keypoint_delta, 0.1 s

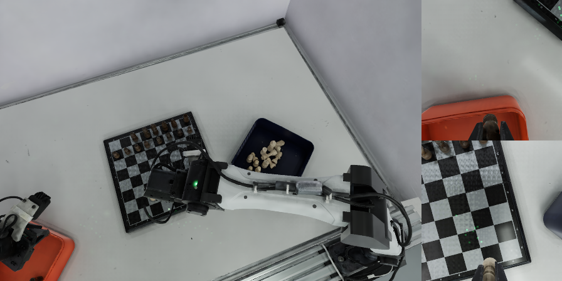R -34 664 174, -6 91 41, 99 1 11, 10. L -397 657 45, 16 93 32, 86 3 -51, 15. Camera 771, 0 92 39, 100 0 0

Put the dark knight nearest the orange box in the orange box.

R463493489495501494473501498 L487502467498498504525500491
